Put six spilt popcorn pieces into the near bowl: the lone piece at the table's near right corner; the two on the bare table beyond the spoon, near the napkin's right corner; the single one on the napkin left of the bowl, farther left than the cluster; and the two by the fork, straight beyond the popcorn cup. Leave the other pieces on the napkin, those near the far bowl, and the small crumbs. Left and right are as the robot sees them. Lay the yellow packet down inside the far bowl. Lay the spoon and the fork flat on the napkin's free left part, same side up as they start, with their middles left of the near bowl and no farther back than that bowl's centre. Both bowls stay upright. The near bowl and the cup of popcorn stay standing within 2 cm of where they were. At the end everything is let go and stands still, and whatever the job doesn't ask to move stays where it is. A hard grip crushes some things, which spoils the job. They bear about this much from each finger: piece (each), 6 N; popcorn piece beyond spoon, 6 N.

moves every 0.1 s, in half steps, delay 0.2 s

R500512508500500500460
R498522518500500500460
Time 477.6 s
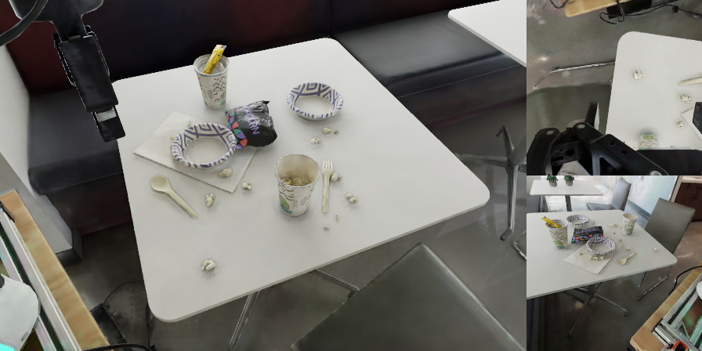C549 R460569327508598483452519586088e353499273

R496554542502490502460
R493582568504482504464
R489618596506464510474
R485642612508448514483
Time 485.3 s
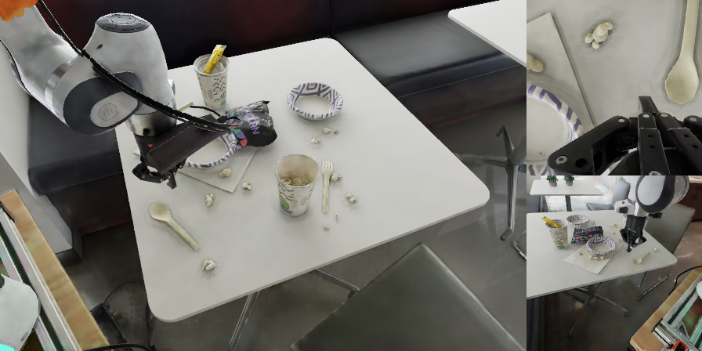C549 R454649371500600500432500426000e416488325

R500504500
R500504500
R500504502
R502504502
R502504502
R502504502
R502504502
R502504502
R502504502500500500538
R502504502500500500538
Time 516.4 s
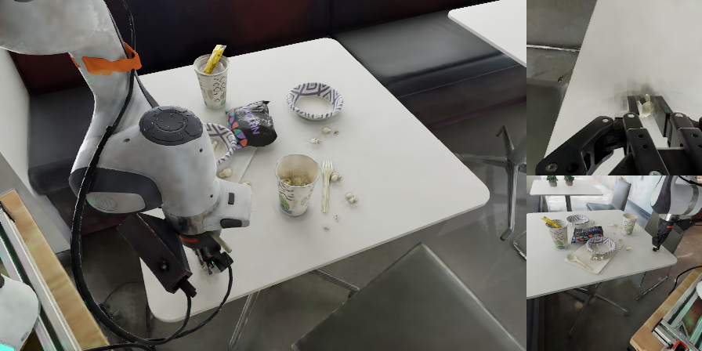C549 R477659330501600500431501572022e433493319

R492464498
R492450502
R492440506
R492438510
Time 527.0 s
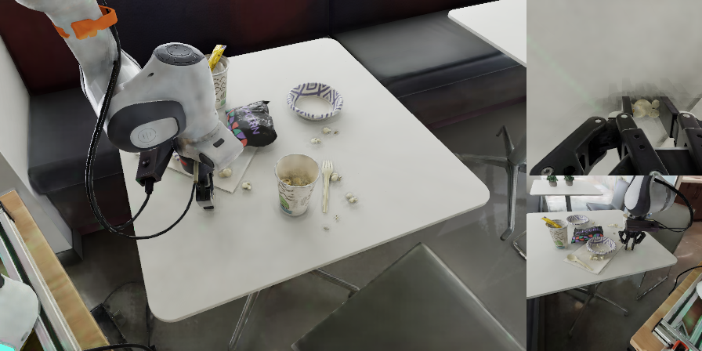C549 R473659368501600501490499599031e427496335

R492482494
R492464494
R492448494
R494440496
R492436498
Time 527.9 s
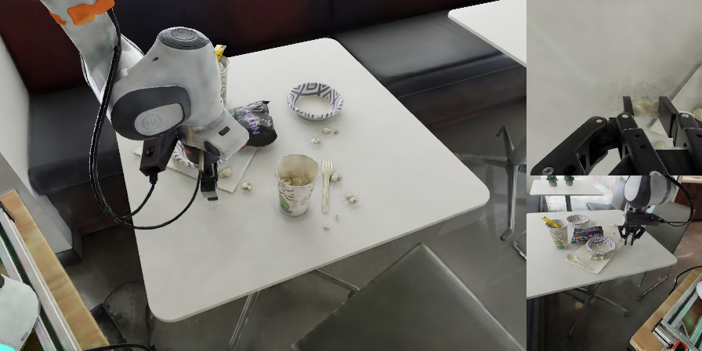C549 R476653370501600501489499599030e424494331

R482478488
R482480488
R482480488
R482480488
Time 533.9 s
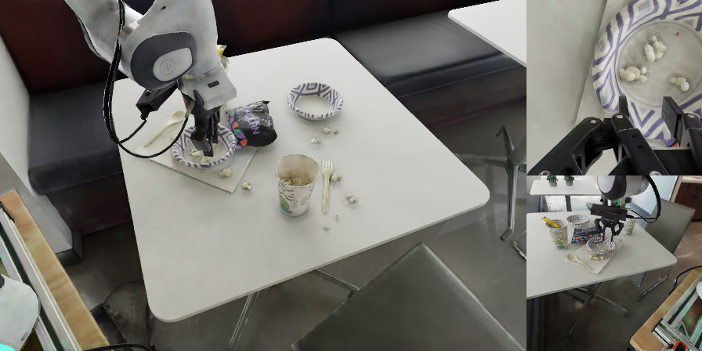C549 R475646396501600502522498598038e420496339

R569520417496560504500
R553546435496540504500
R530552460496524504500
R520552482496514502500
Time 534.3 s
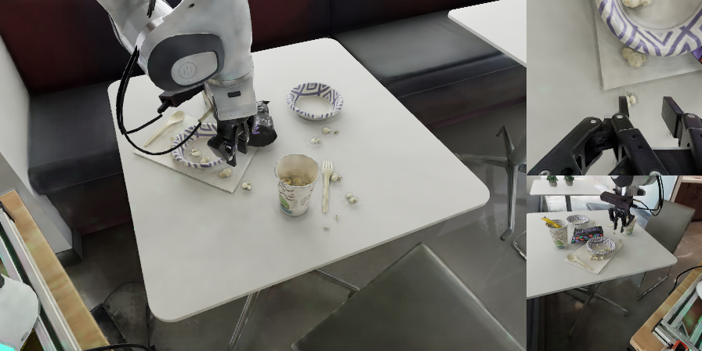C549 R489642382501600502554498584038e422494334

R516536498498506500500
R512522506
R510512508
R510506506
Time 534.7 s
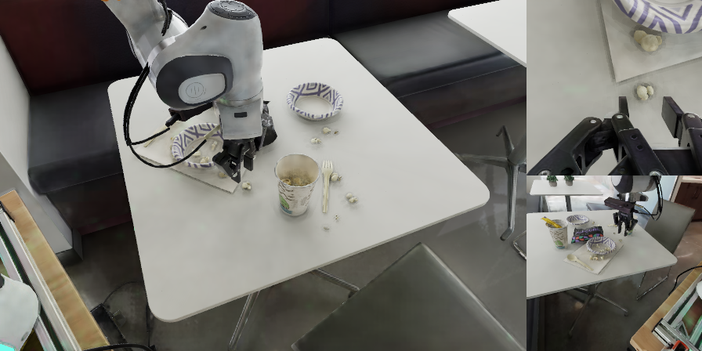C549 R491648378500600500561500580038e425496336

R510504504
R508504502
R506504502
R502504502
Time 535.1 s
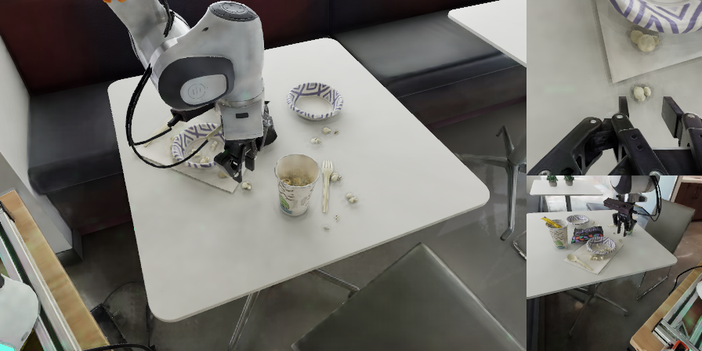C549 R492649378500600500561500579038e426497337

hold
hold
hold
hold
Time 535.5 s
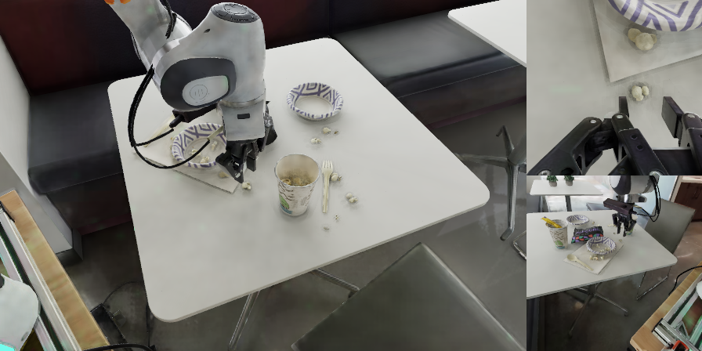C549 R493649379500600500561500579038e426498338

hold
R502514500
R502530502
R502544500
R504554500
R504548500
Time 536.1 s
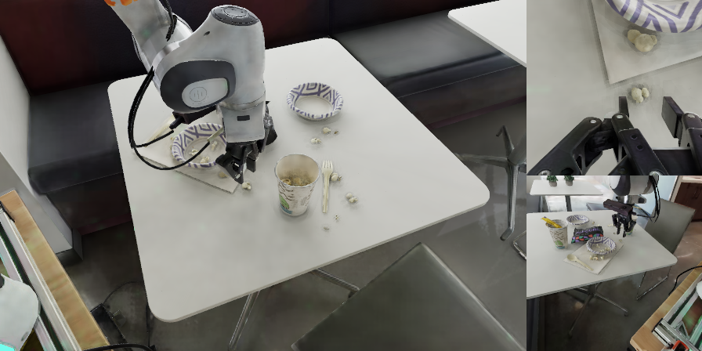C549 R493651379500600501561499579038e427499339

R504538500
R504526502
R504516502
R504508502
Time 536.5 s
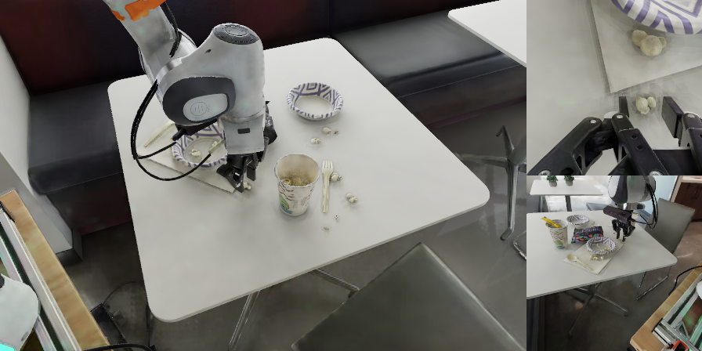C549 R493658378500600500561500579038e430502342

R504504502
hold
hold
R500500500500500500482
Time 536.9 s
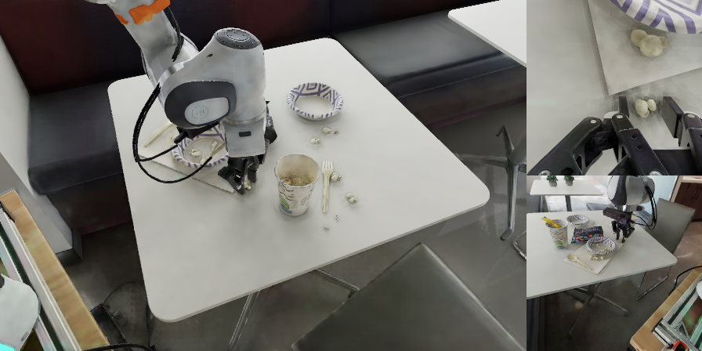C549 R493659379500600500561500579038e431504343

R500500500500500500482
R500500500500500500485
R500500500500500500495
R496490498
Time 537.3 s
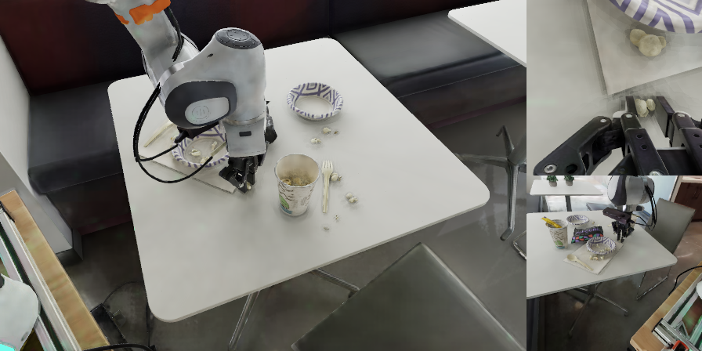C549 R493659379500600500561500579022e431503343

R494480496
R494464496
R496448496
R496440496
R494438494
R486448490
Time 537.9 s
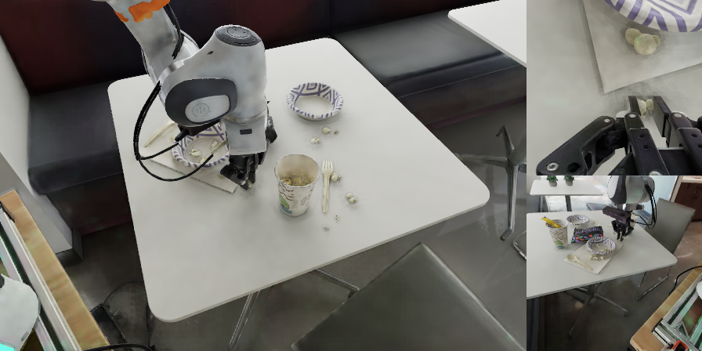C549 R494657380501600501561498579020e430503342

R482458488496500504500
R478468486494500504500
R478474482494500504500
R476478482494500504500
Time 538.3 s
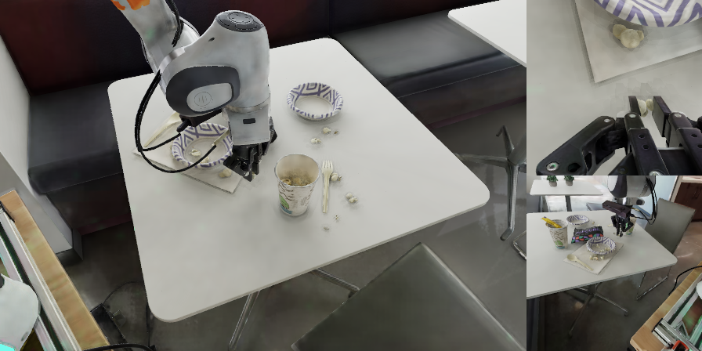C549 R496652381502600503561497579020e429500340

R478480482494502504500
R478480482494502504500
R478480482494502504500
R478480482494502504500
R480482486
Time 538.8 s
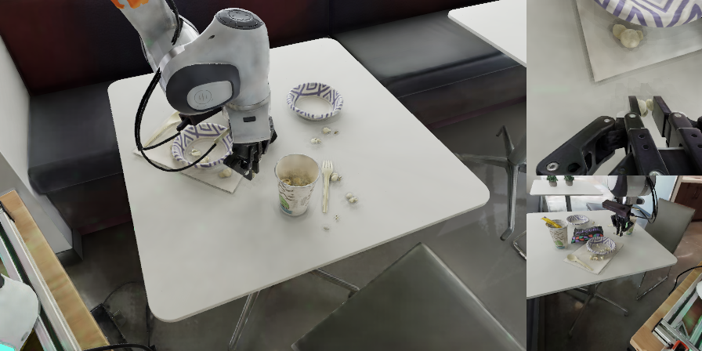C549 R496651381502600502560497580020e428500340

R484486490
R490492494
R498498498
hold
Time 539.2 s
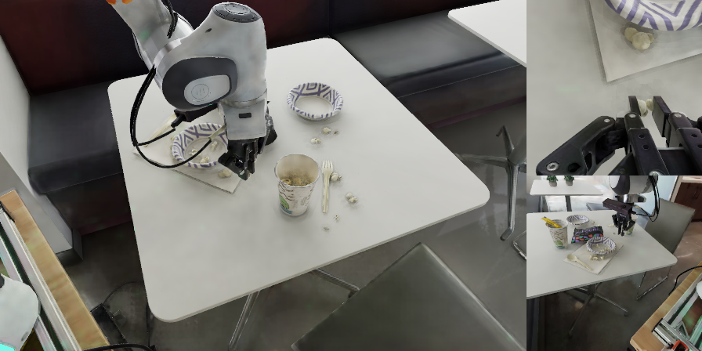C549 R493649379500600500561500579020e426498338

R504504502
R504504502
R504504502
R504504502
R504504502
R504504502
R504504502
R504504502
R500494508
R496484514
R476466536500486500500
R457448556500472500500
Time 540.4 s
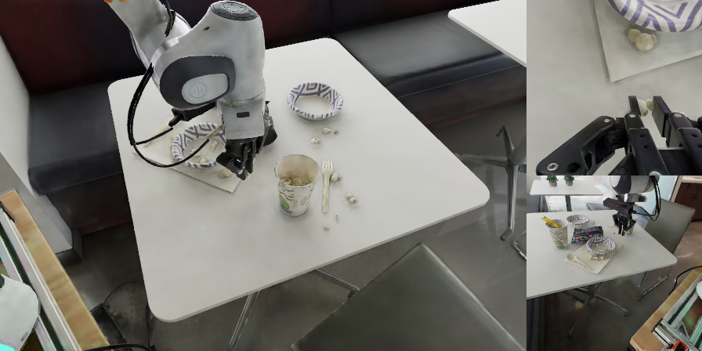C549 R492648379500600500561500579020e425497338

R433452581502448500500
R417462599502430502500
R417496593502428502500
R427528581502432502500
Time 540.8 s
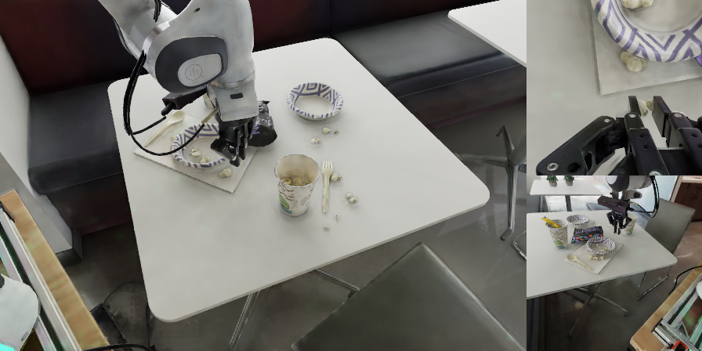C549 R487644387501600499547500588020e422496338

R451548555500452502500
R476560540500468500500
R498558528502480498500
R508550522504488498500
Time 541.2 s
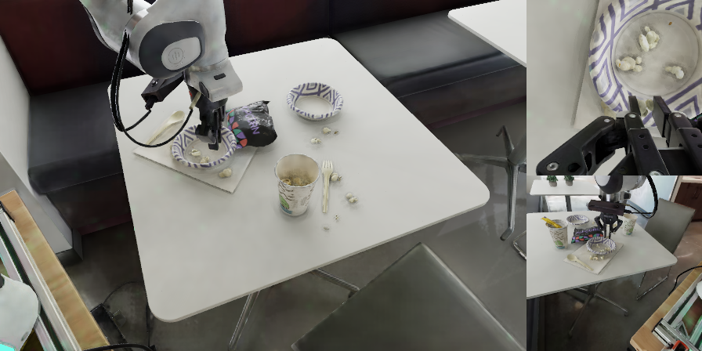C549 R475646398499600499520501598020e420496340

R510538518504492498500
R510526518506496498500
R510518518506496498500
R508512516506496498500
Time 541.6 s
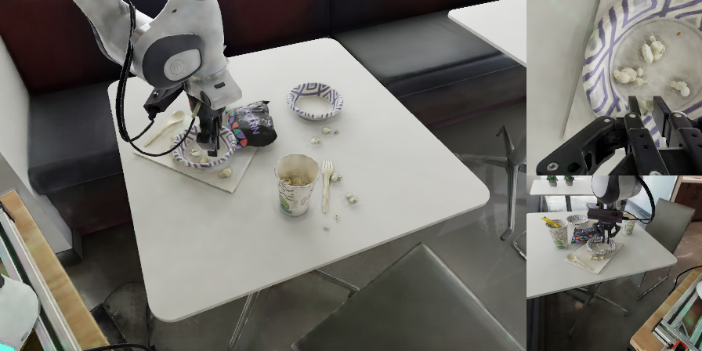C549 R474653399500600497514503599020e421500345

R506512516506496500500
R506510516508496500500
R506510516508498500500
R506510514508498500500
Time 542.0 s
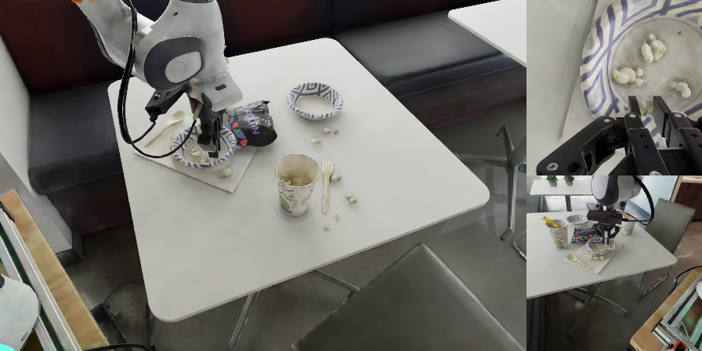C549 R474654399500600497514503599020e422501345

R506508514506498498515
R506508514506498498515
R506508514506498498512
R504508512
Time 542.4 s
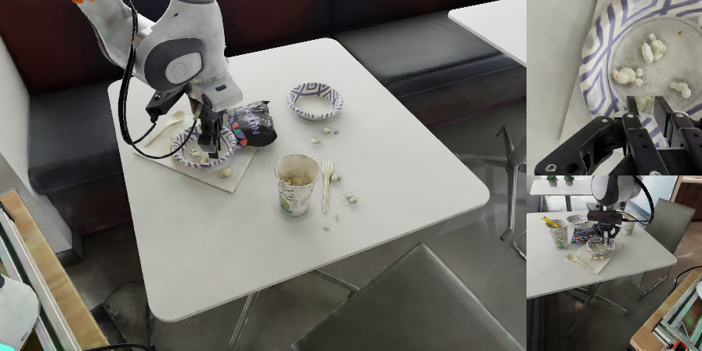C549 R474654399500600497514503599027e422501346

R502506508
R502502504
hold
hold
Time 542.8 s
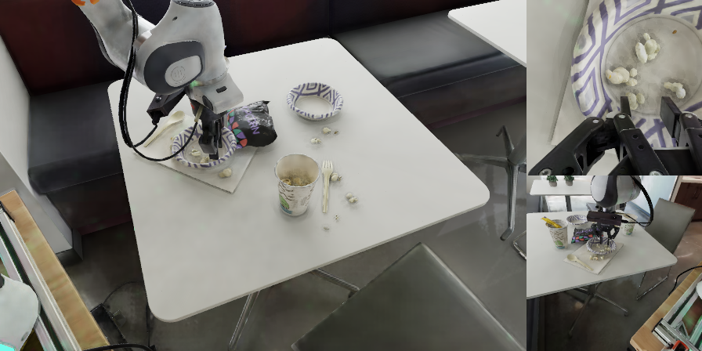C549 R475655401501600500513500599035e423502346

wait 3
R502484500
R504470498
R528440496500480502500
R552414489500462502500
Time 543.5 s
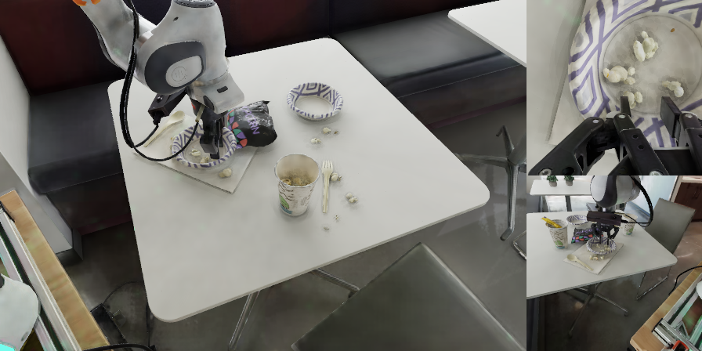C549 R475655402501600500513500599035e423502346

R596406477498426502515
R632408469496398502515
R648432466494380502511
R610460471494408502500
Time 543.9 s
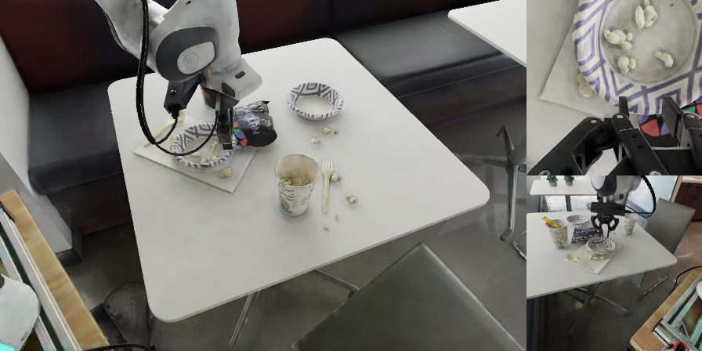C549 R485646402502600503490498599042e425500342

R612480475492400502500
R616504483492390500500
R592512491492410500500
R616522487492402500500
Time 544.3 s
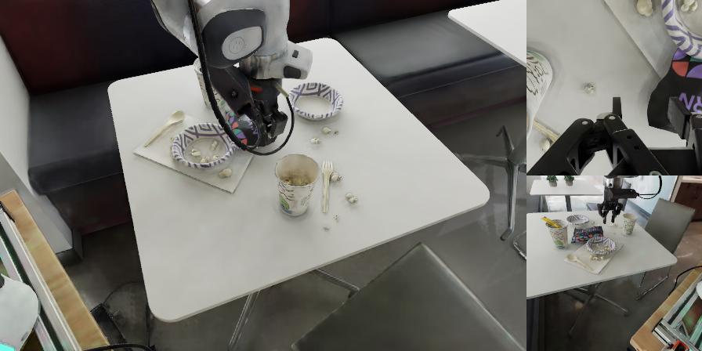C549 R504638398501600504442498581049e432500336

R624532485492404502500
R638538485492402502500
R632548485492426502500
R618556489492448502500
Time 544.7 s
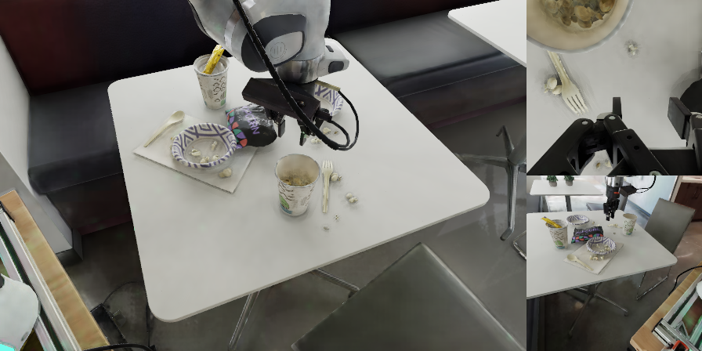C549 R521640396501600504410499543049e442507336

R582554497492470502500
R554548503492482502500
R528530504492490502500
R514514502492494500500
